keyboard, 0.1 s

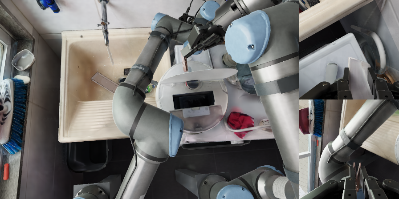R 122 477 274, -61 76 -23, 71 65 26, 10. L 244 895 569, -3 98 18, 41 -15 90, 30. Camera 980, 4 96 27, 100 -4 0

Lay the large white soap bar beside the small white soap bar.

R> x10 L> d7 f9 s3 e1 j1 x30
